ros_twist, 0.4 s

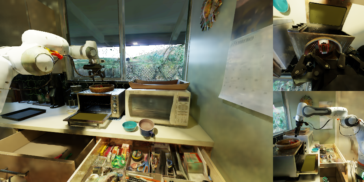R 695 206 595, 25 14 -96, -44 90 1, 81. Camera 25 -580 689, 86 48 -19, 49 -87 0

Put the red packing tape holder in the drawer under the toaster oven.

twist: {linear: {x: 0.001, y: 0.001, z: 0.000}, angular: {x: 0.00, y: 0.00, z: 0.00}}
gripper: {position: 0.082}
